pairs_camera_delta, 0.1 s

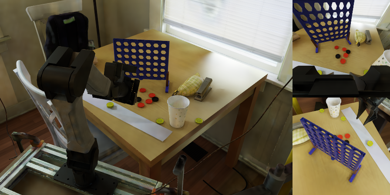R -69 9 1076, 37 -4 93, 90 25 -35, 53. Camera 726, 0 -81 -59

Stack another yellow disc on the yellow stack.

position x=+33 y=+25 z=-24 rotation rx=+0.0 ry=+7.8 rz=+5.6 grip=-1
